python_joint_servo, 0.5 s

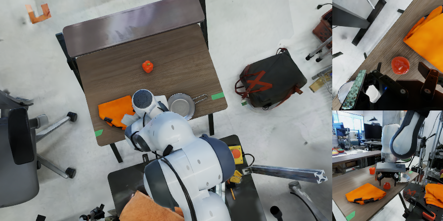R joints 2 40 5 -123 -14 164 67, 535 83 22, 1 -1 -100, 73 69 0, 88. Camera 293 68 1334, 18 -5 -98, -26 -97 0
arm.servo_j([0.042, 0.702, 0.081, -2.153, -0.252, 2.857, 1.162])
arm.gripper.move(0.088)

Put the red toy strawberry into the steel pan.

arm.servo_j([0.040, 0.709, 0.082, -2.144, -0.251, 2.854, 1.160])
arm.gripper.move(0.049)
